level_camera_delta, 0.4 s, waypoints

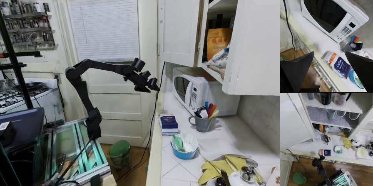R 73 305 810, 73 64 25, 57 -36 -74, 86. Camera 510, -2 36 93, 100 4 0

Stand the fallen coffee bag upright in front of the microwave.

R513592473451484485501
